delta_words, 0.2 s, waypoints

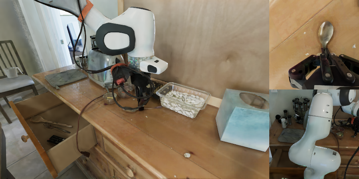R 22 324 436, 0 100 0, -21 0 98, 7. Camera 339, -1 48 88, 100 1 0

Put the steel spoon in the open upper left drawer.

R left 3 down 1 near 2 tipaway 0 close 6
